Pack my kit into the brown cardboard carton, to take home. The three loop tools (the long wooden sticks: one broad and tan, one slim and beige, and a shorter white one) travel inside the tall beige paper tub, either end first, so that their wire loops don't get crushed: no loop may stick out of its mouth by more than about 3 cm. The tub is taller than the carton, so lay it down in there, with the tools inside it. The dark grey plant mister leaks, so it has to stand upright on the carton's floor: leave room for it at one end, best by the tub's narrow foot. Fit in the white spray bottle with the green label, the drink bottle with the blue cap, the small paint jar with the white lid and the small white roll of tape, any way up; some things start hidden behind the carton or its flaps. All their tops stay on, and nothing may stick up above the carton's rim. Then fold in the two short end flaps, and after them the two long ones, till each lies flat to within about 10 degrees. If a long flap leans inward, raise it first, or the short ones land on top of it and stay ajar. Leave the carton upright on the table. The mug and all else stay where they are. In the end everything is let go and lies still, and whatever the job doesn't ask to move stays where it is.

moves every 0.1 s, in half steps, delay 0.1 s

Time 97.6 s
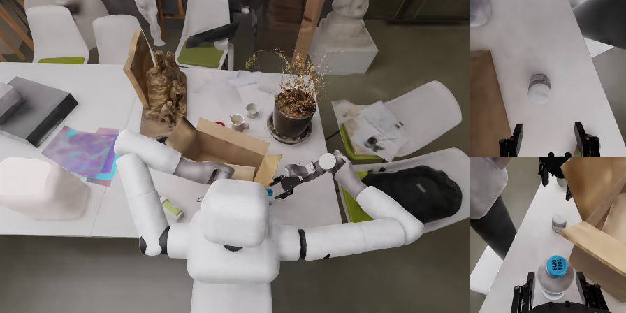C561 R545758346424562479474501597055e630694291 L490772335496600499452497412070e422668347

L502544506506506508500
L500540500504504506500
L504544506506504504500e550506509
L502546500504506506500e556498505
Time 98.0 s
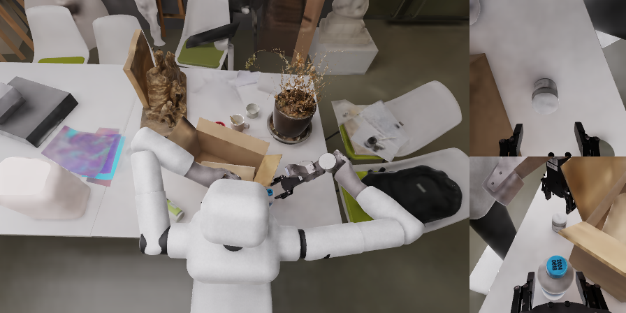C561 R545758346424562479474501597055e630694291 L491782336491600504448499414070e432671351

L499536510506504506500
L502530506504502504500
L500518500e530492498
L498514498e528484493
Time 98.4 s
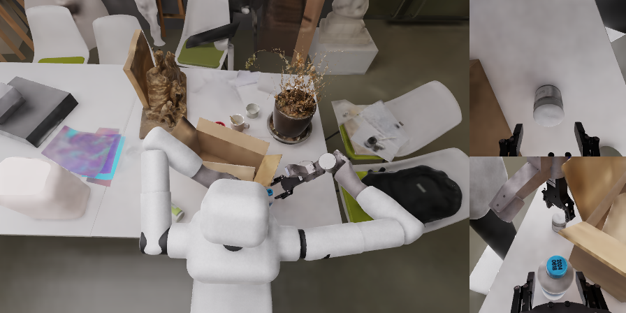C561 R545758346424562479474501597055e630694291 L492789337488599507446500416070e440672352

L498514508
L498514506502502502500
L498514500
L498514500
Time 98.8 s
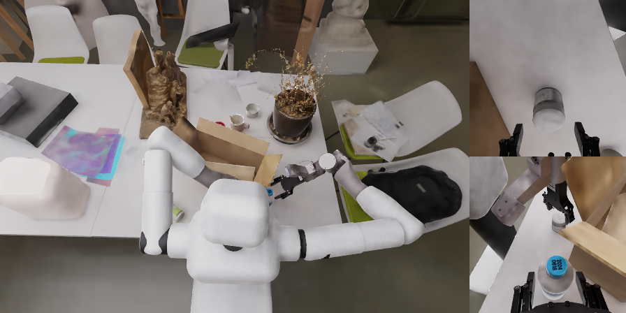C561 R545758346424562479474501597055e630694291 L492791338488599508446500416070e444671351

L498514500e514500499
L500512500e514498499
L498508504
L500504502
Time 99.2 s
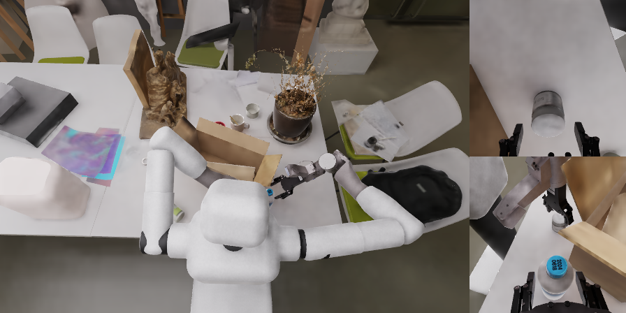C561 R545758346424562479474501597055e630694291 L491793338488599508446500416070e446671351

hold
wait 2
L496514500
L494528502
L492534502
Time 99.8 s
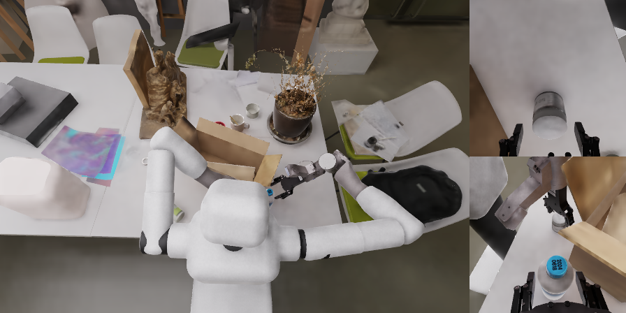C561 R545758346424562479474501597055e630694291 L491795338488599508445500416070e446672352

L494536502
L496522500500500502460
L498508498500500502460e496516506
L500500498500500500460e492510504
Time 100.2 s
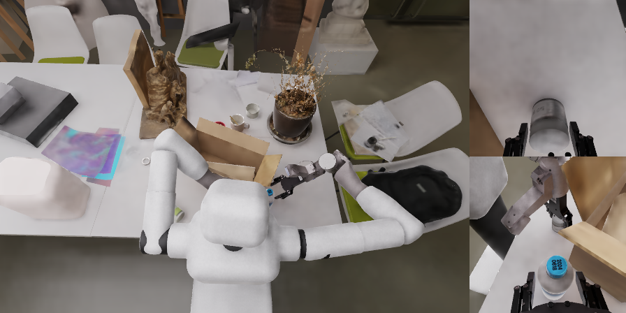C561 R545758346424562479474501597055e630694291 L490801339487599508445500416054e447676353

L500500498500498498460
L500500498500500498460
L500500498498500500460
L498480496
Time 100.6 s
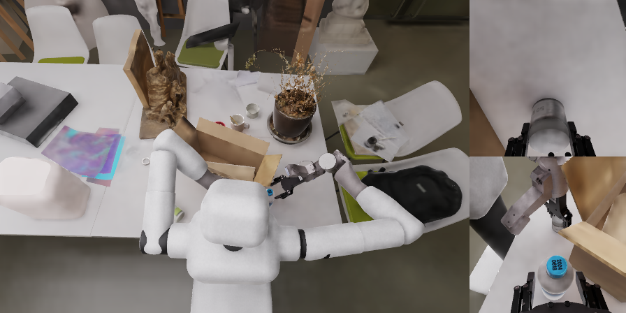C561 R545758346424562479474501597055e630694291 L490801339487599508445500416051e446677353

L494460496
L494448498
L494446498
L498466500
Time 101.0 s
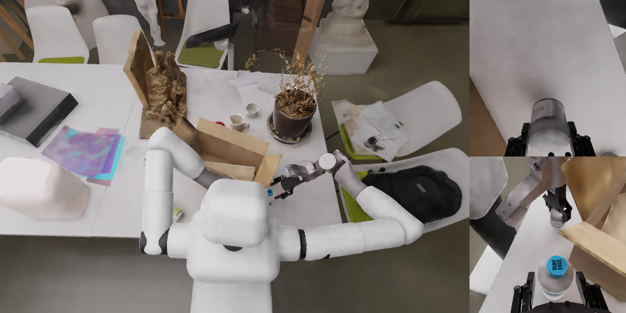C561 R545758346424562479474501597055e630694291 L489793337487599507446499416051e444672352

L500488504
hold
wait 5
L490482497496496500490
L480464497492492500490
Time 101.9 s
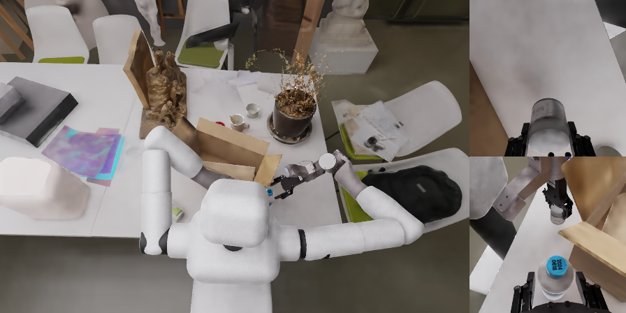C561 R545758346424562479474501597055e630694291 L488790337487599507446499416051e441668350

L470434500488486497490
L460414500484482497490
L456402504482478497490
L454400504480478497490
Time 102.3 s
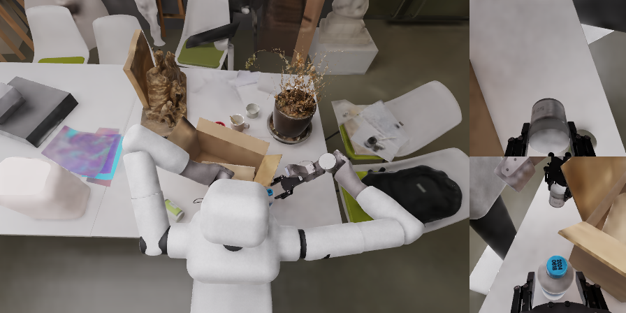C561 R545758346424562479474501597055e630694291 L481776335487599493455488411051e428658342

L455398510486478495490
L457396516490476493490
L465394524496476494490e416484424
L470394533502476492490e426494428
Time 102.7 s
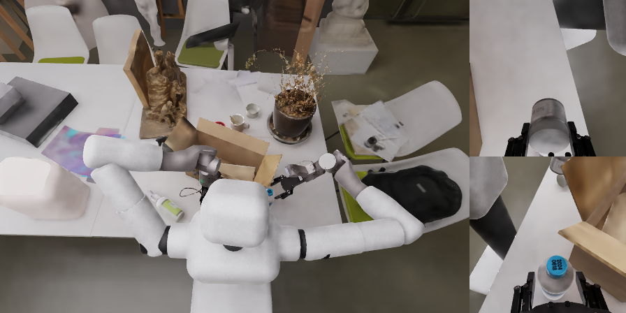C561 R545758346424562479474501597055e630694291 L471755335491597479469477407051e411648326

L486396539513480489490
L489396550520480491490
L495398558526480491490
L501402564532482492490e470502454
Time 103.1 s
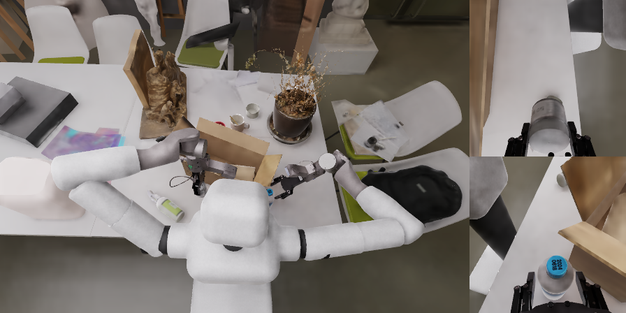C561 R545758346424562479474501597055e630694291 L467734343500599487483487402051e400646312

L504412572534484492490e479506473
L510420579534488492490
L502456580526494497490
L498488576518500501490
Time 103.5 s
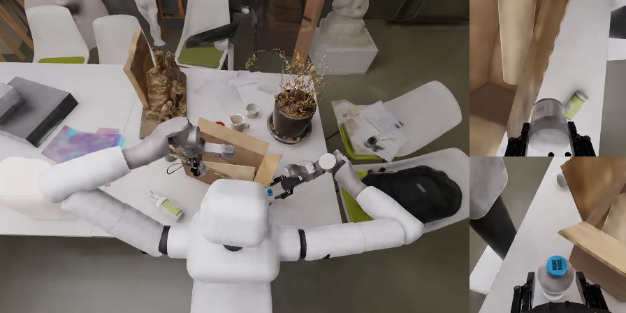C561 R545758346424562479474501597055e630694291 L467718358504599511493511401051e397645307

L496508570510502503490
L493528560504504506490
L491546554498508508490
L492556548493510510490
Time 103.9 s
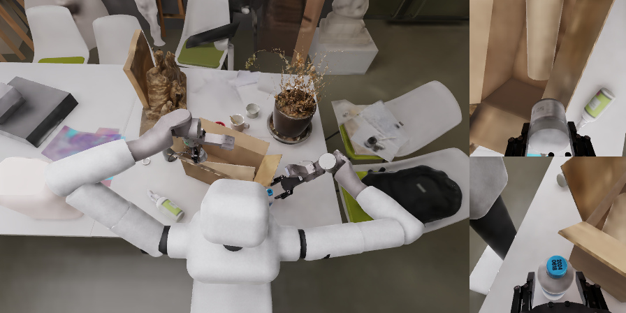C561 R545758346424562479474501597055e630694291 L466720372502598518489518402050e400645311

L494538532496504506490
L495540528496504506490e514514539
L494550538494510508490
L494562538489510509490
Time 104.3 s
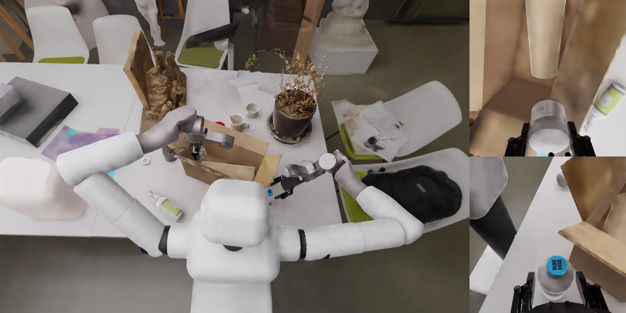C561 R545758346424562479474501597055e630694291 L465729379498599515483515403050e404647319

L495542526494506508490
L495542526494506506490
L494550538494508508490
L490564542491510510490
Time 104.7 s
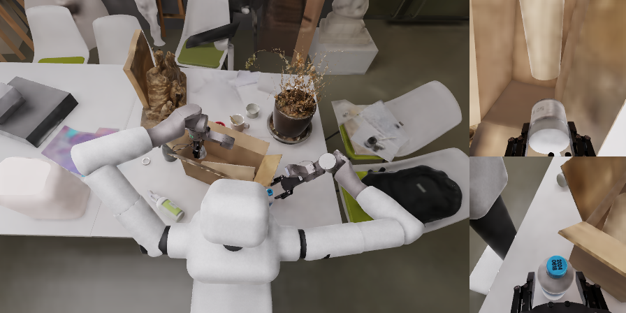C561 R545758346424562479474501597055e630694291 L464738386494599511476509403050e409649326

L495542526496506506490
L491544522494504506490
L488554529494508508490
L482566529491506510490
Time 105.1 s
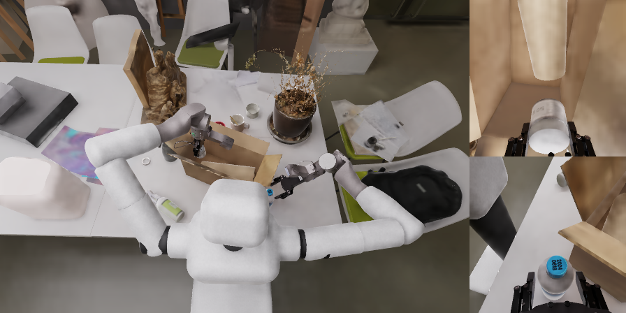C561 R545758346424562479474501597055e630694291 L462747392489599507471504404050e413653333

L481568521490504507490e512546541
L479570517490504507490e506552538
L486566509490502503490
L482564505490500503490
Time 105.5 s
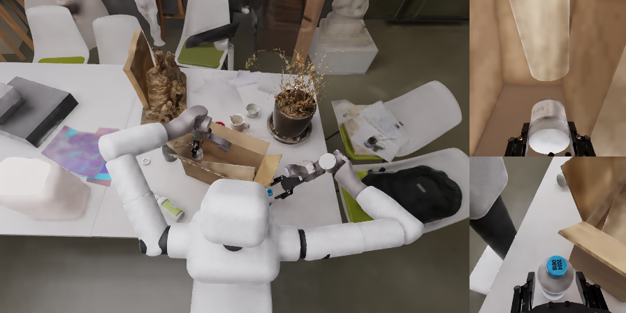C561 R545758346424562479474501597055e630694291 L457760397484599501467496406050e416661341

L474568503490500505490
L476560501490500503490
L482560501492500504490e499548522
L482568503494500504490e499556522
